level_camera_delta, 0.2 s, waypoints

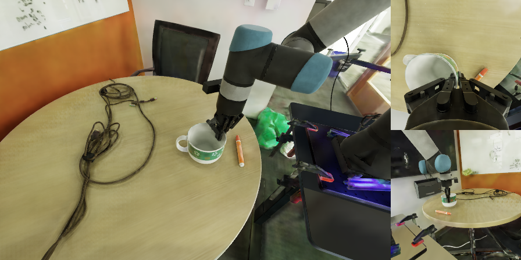R 103 382 355, -6 100 -3, 86 6 50, 6. Camera 454, 4 72 70, 100 -5 0

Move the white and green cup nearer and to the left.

R501506500500500500494
